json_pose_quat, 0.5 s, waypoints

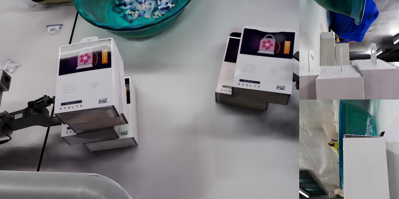R 451 -354 80, 69 72 -2, -2 -2 -100, 69. L 355 162 81, 29 -96 1, -1 1 100, 70. Camera 7 -196 751, 47 20 -86, 9 -98 -18
{"right": {"position": [0.451, -0.354, 0.080], "rotation": [0.648, -0.663, 0.268, -0.261], "gripper": 0.069}, "left": {"position": [0.355, 0.162, 0.081], "rotation": [0.704, 0.695, 0.099, 0.105], "gripper": 0.070}}

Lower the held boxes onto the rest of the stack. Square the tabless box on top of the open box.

{"right": {"position": [0.452, -0.364, 0.108], "rotation": [0.643, -0.665, 0.274, -0.263], "gripper": 0.070}, "left": {"position": [0.352, 0.170, 0.105], "rotation": [0.699, 0.700, 0.100, 0.103]}}
